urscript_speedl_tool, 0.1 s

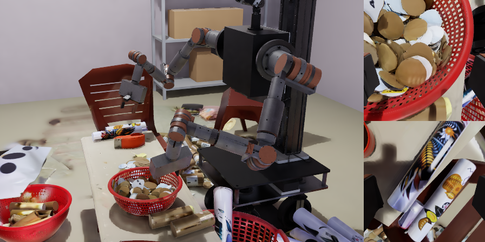R -296 740 2225, -28 95 -9, -85 -20 49, 72. L -54 743 1435, -14 81 56, 89 -15 43, 72. Camera 902, 0 34 94, 100 0 0

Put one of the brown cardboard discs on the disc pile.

speedl(in_tool([0.000, 0.000, 0.000, 0.00, 0.00, 0.00]), a=5) # right
rq_move(0) # right
speedl(in_tool([-0.041, -0.063, 0.131, 0.02, 0.08, 0.03]), a=5) # left
rq_move(0) # left
